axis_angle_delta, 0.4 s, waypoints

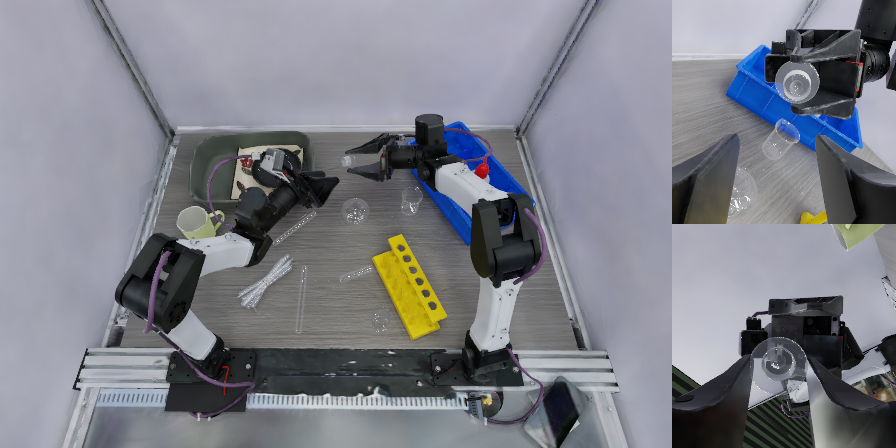R 424 -23 244, 19 96 -19, -55 -6 -83, 38. L 386 40 231, 72 -67 16, -64 -58 51, 54. Camera -171 -10 951, 51 3 -86, 1 -100 -2

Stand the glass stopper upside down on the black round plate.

right position: 0.0 0.0 -0.1; rotation: -0.26 0.79 -0.56 0.4; gripper: 0.0
left position: -0.2 -0.1 1.1; rotation: -0.42 -0.88 -0.21 2.9; gripper: 5.3
